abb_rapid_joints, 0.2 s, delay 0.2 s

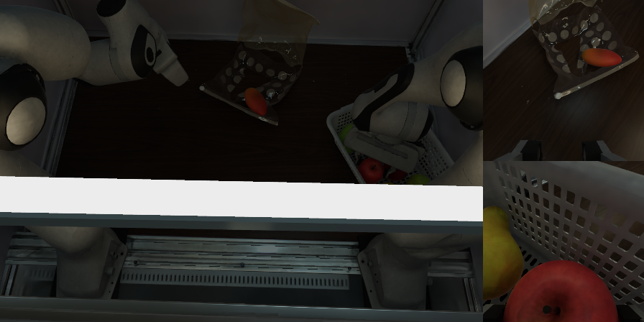R joints 9 4 -3 -164 18 141 -117, 246 -361 60, -45 15 -88, 48 87 -9, 68. L joints -31 -8 7 -149 -27 158 100, 445 207 236, 22 -30 -93, -81 -59 0, 27. Camera -298 19 1150, 45 -1 -89, 3 -100 2
T_ROB_R: MoveAbsJ [8.7,4.2,-3.5,-164.2,17.8,141.1,-116.6], vmax, fine, tool0;
T_ROB_R: g_MoveTo 68.2;
T_ROB_L: MoveAbsJ [-31.1,-8.1,7.5,-149.2,-27.4,157.9,99.6], vmax, fine, tool0;
T_ROB_L: g_MoveTo 27.1;

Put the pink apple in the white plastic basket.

T_ROB_R: MoveAbsJ [8.7,3.9,-3.8,-164.5,17.8,141.2,-116.7], vmax, fine, tool0;
T_ROB_R: g_MoveTo 64.4;
T_ROB_L: g_MoveTo 27.6;
